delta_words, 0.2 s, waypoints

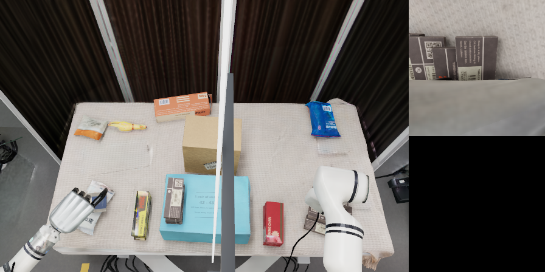R 429 1175 420, -8 96 -26, 31 27 91, 67, tips -21 80 131, -34 135 145, -31 76 88, -43 78 70, -59 76 60. L -334 994 344, 35 76 55, 68 -61 41, 88, tips 2 72 139, 15 145 149, 19 75 87, 34 77 76, 49 78 63. Camera 1200, -1 87 49, 100 1 0

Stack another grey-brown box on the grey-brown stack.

R down 5 near 2 tipaway 0 close 37t502506494i500490499m500500500 L right 0 open 2t500501499i500500500m500500500
